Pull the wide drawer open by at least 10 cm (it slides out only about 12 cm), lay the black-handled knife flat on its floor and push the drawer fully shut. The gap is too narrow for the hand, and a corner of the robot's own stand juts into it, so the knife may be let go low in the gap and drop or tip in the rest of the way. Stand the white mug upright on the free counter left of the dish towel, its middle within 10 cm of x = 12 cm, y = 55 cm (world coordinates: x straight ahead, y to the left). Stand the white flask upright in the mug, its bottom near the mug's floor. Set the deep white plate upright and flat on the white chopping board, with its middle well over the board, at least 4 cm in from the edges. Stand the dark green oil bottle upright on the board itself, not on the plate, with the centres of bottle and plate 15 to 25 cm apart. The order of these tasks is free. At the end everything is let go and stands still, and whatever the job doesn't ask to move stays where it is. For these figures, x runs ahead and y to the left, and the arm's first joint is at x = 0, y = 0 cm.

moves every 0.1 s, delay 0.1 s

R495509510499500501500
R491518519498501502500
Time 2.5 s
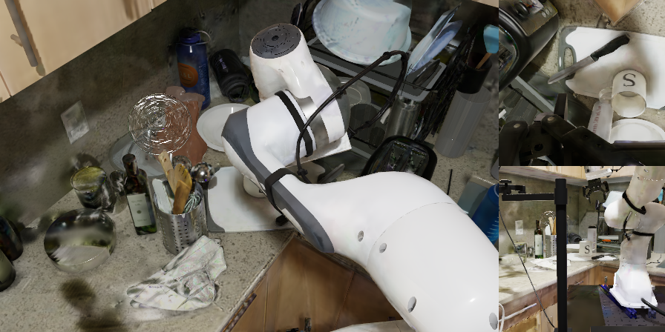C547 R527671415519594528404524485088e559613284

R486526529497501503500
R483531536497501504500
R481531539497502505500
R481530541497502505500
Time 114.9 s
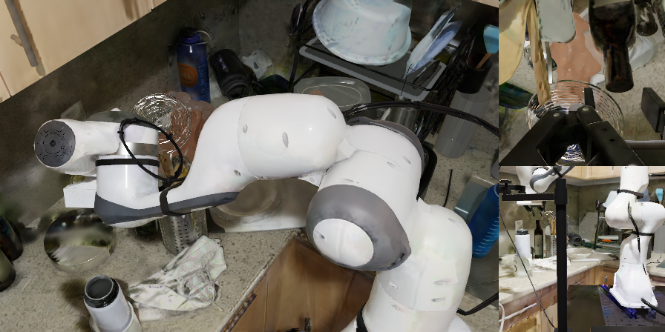C547 R435691430505577563400502506046e539612344

R491533520497500503500
R490531520498500503500
R490530520498499503500
R491525514498499503500
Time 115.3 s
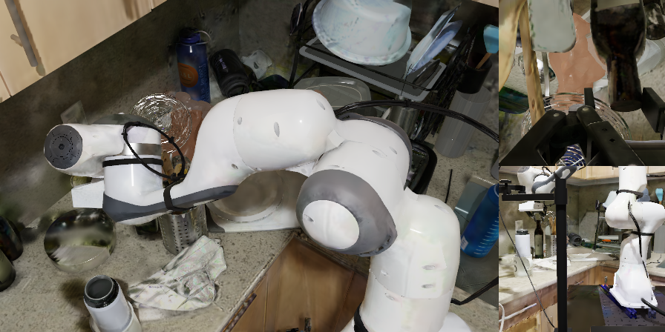C547 R435699436507578563400503507046e537614350

R491518509498499503500
R490511504498499503500
R490506502499499503500
R491504501499499503500
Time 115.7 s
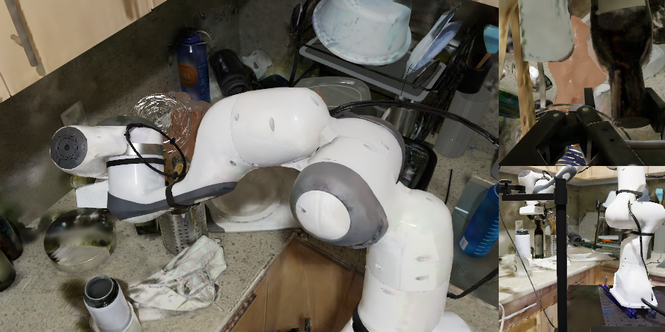C547 R435703439507578562400503507046e536616354

R492505501499499503500
R493505501499499503500
R495505501
R497503501
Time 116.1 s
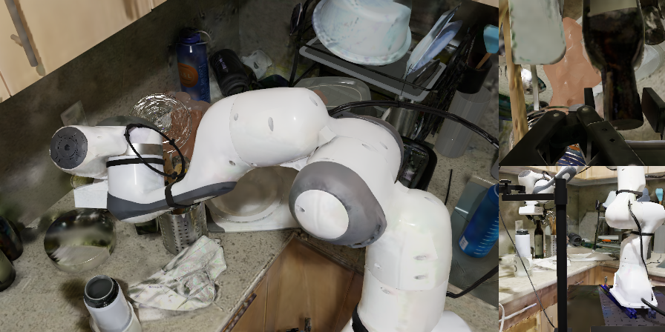C547 R433704439505579562400501506046e536617354

R499501500500500501460
R500499500500500500460
R500498499500500500460
R501499499500500500467
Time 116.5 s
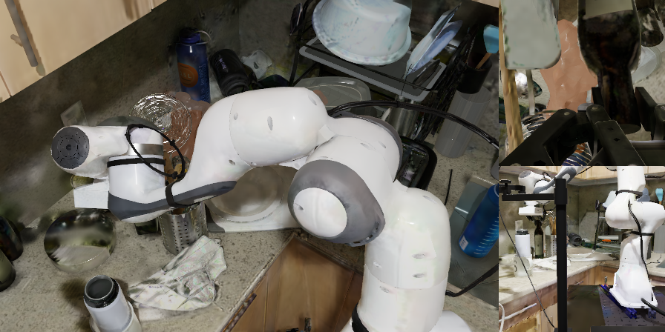C547 R433704439504579561400500506031e536617355

R501499499500500500472
R501499499500500500472
R501499499500500500472
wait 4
R499490498
R498482497
R496473496
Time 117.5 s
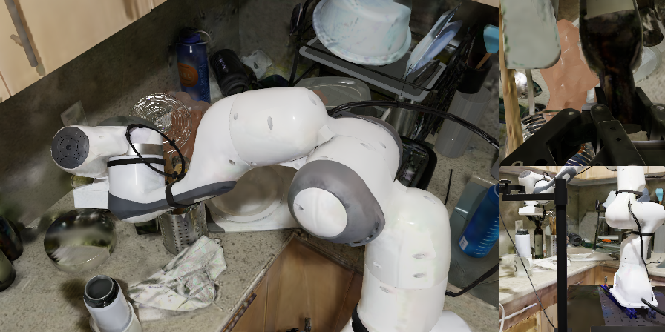C547 R433704439504579561400500506028e536617355

R495464496
R496465498
R499468500
R503474502502499497490
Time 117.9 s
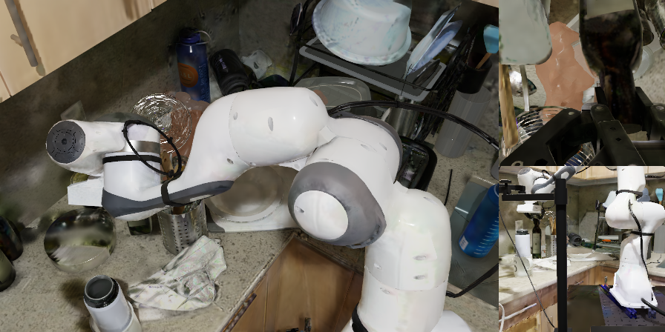C547 R430701437502580560400497507028e536616354

R505479502501500496490
R505481502501500496490
R504483502501500497490
R502487500
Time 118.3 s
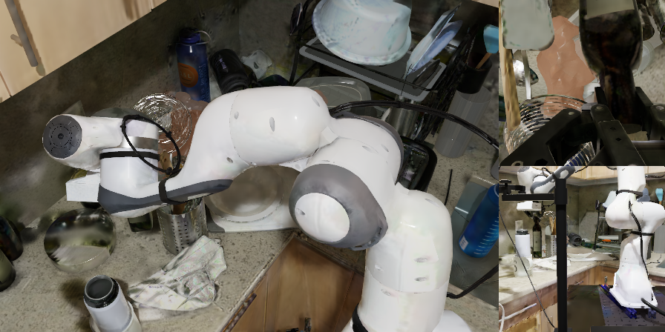C547 R431698438503579561400499506028e536616353

R501493499
hold
R500502499
R500504500
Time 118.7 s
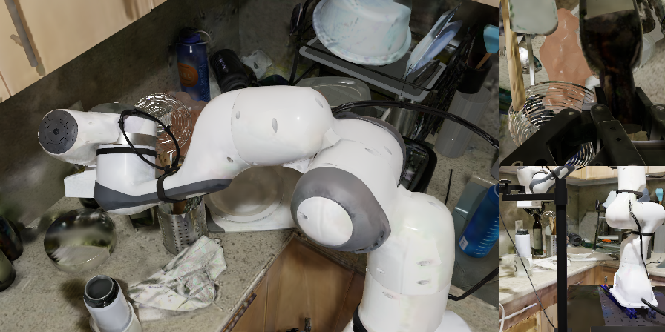C547 R431694438504579561400500506028e536615352

R500504501
R500504500
R500504500
R500503500
R500503500
R499502501
hold
